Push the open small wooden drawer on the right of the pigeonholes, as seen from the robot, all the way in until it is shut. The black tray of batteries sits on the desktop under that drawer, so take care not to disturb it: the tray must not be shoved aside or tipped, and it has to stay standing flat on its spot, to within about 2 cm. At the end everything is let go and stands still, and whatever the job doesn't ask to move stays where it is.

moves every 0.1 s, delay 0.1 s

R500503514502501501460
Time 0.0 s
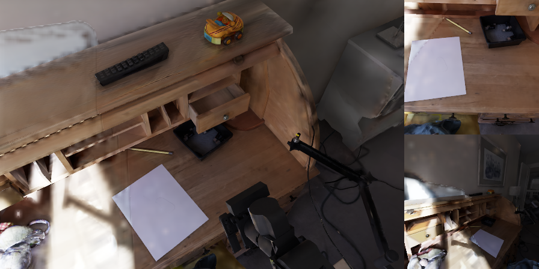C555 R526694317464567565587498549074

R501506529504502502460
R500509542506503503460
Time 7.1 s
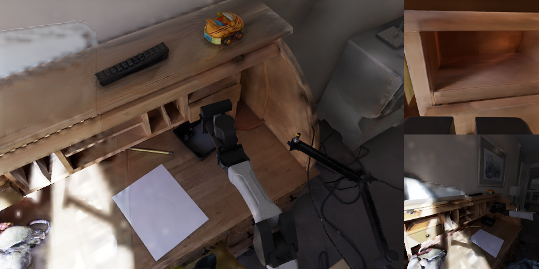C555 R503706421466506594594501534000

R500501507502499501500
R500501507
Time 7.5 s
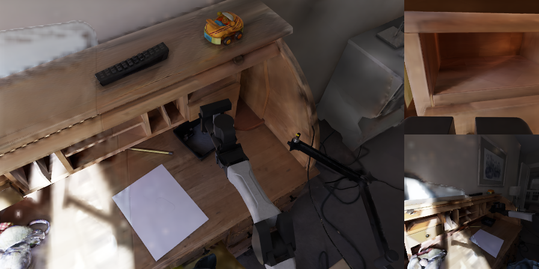C555 R502706422466505594594501534000

R502502505
R502502505
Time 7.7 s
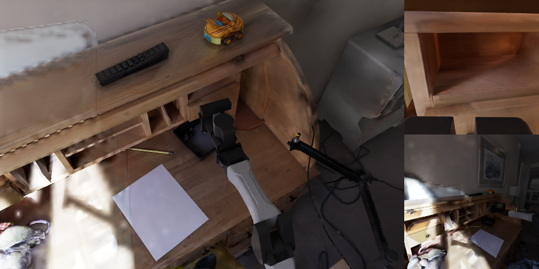C555 R502706422466506594594501534000

R501502505503499501500
R501502504503499501500
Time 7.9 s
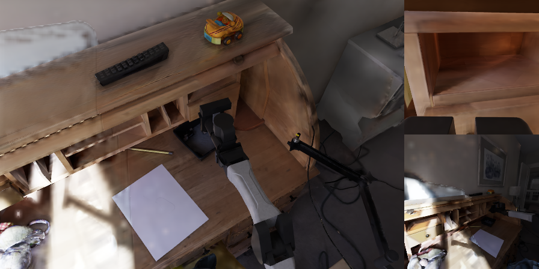C555 R502706422466506594594501534000

R501502504503499501500
R501502505503499501500
R502502505503499501500
R502502505503499501500
R502502505503499501500
R501502504503499501500
R501502504503499501500
R501502505503500501500
R507502497499500500540
R511502489496500498540
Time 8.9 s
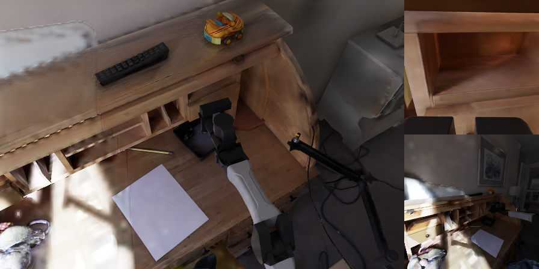C555 R503706423467506594594501533003

R516503476492499497540
R516489468493499497540
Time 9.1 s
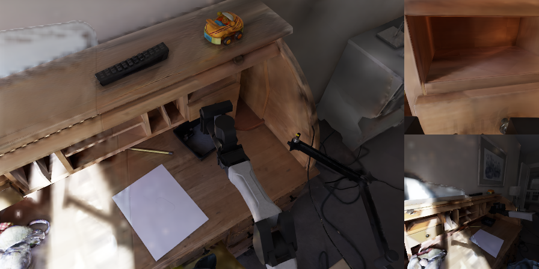C555 R505716420469516594595501532047

R516466471498499499527
R515450477503499501517
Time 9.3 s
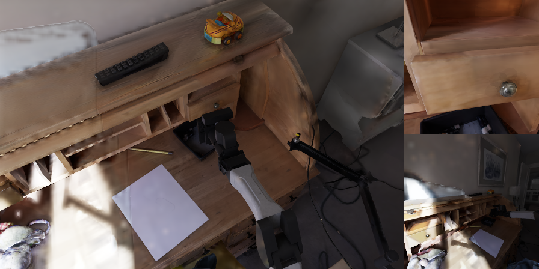C555 R507719413469525592595501532074

R513451482504499502500
R512465483503499501500
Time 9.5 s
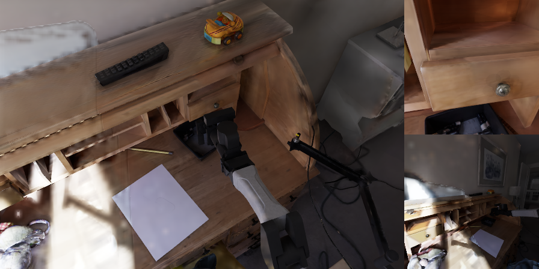C555 R508714411469523592595501532074

R510477485501499501500
R510484487
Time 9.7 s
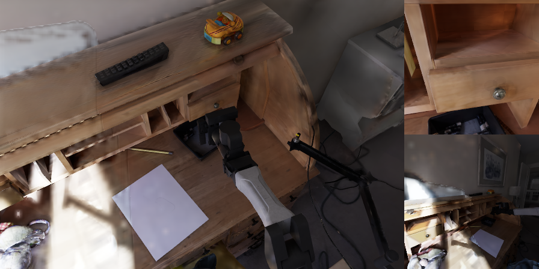C555 R509711408469524592595501532073

R508483492
R508479493
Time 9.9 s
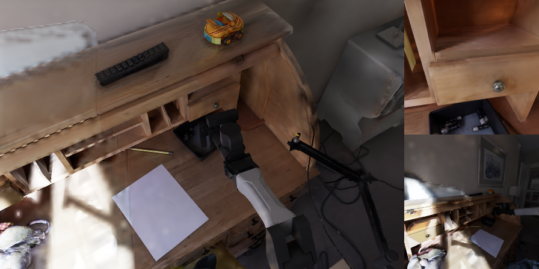C555 R510713407469526592595501532073

R508474494503499502500
R509472492503499502500
